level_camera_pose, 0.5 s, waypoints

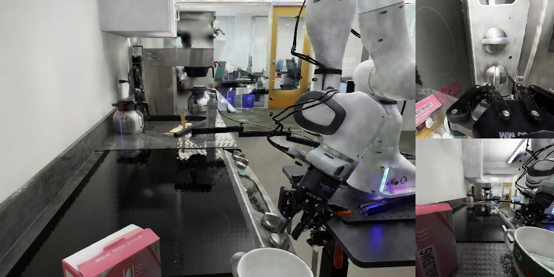R 192 407 606, -46 89 -4, 89 46 1, 34. Camera 424, 0 29 96, 100 0 0
R548602401454589496589546501034

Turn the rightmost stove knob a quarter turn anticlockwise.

R554589402454589496589546502034
